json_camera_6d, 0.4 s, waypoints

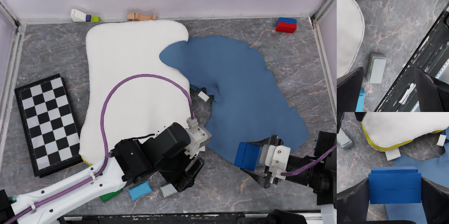R 197 111 691, -85 -20 50, 28 -95 10, 63. L 44 167 754, 60 23 77, 56 56 -60, 67. Camera 884, -1 -34 -94
{"right": {"position": [0.197, 0.111, 0.691], "rotation": [-0.453, -0.224, -0.863, 0.280, -0.955, 0.101], "gripper": 0.063}, "left": {"position": [0.044, 0.167, 0.754], "rotation": [0.573, -0.793, -0.208, 0.564, 0.565, -0.603], "gripper": 0.067}}

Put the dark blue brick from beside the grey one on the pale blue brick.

{"right": {"position": [0.197, 0.111, 0.691], "rotation": [-0.455, -0.224, -0.862, 0.281, -0.955, 0.100], "gripper": 0.023}, "left": {"position": [0.087, 0.123, 0.704], "rotation": [0.253, -0.953, -0.165, 0.490, 0.273, -0.828], "gripper": 0.067}}
